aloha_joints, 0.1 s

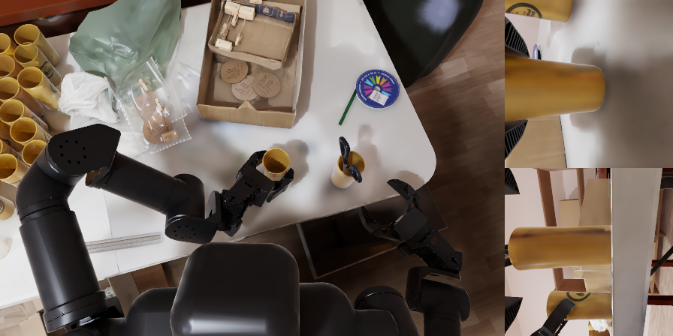R joints 39 -23 -24 -108 144 17 -53, 322 -314 97, 77 64 1, -64 77 0, 94. L joints 79 159 46 -124 -78 19 -52, 400 -94 88, 63 -53 -56, 64 77 0, 64. Camera 59 -22 1138, 30 -1 -95, -3 -100 0
[1.383, 2.778, 0.796, -2.171, -1.362, 0.338, -0.909, 0.68, 0.686, -0.404, -0.418, -1.889, 2.520, 0.304, -0.931, 1.00]

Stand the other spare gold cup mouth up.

[1.387, 2.783, 0.797, -2.167, -1.362, 0.339, -0.909, 1.00, 0.686, -0.404, -0.418, -1.889, 2.520, 0.304, -0.931, 1.00]
